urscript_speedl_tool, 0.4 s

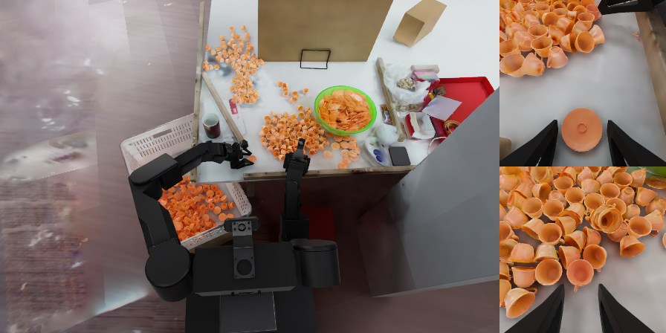R 191 1062 620, 19 68 71, 97 0 -26, 33. L -15 1083 629, 82 56 14, 17 0 -99, 48. Camera 1371, -1 88 48, 100 2 0

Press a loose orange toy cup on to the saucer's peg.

speedl(in_tool([0.010, 0.000, 0.026, 0.01, -0.04, 0.00]), a=5) # right
rq_move(169) # right
speedl(in_tool([-0.005, 0.006, 0.002, -0.01, 0.24, 0.01]), a=5) # left
rq_move(130) # left
